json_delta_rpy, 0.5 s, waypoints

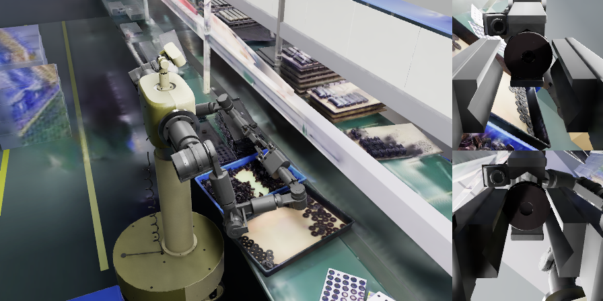R 392 -126 226, 0 100 0, -70 0 -71, 23. L 392 -95 226, 0 -100 0, -71 0 71, 30. Camera -334 -1516 1267, 31 77 -56, 93 -37 0

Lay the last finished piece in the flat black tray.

{"right": {"position": {"x": 0.3, "y": 2.1, "z": -0.1}, "rotation": {"roll": -0.1, "pitch": 0.0, "yaw": -0.1}, "grip": 0.23}, "left": {"rotation": {"roll": -0.1, "pitch": 0.0, "yaw": 0.0}, "grip": 0.23}}
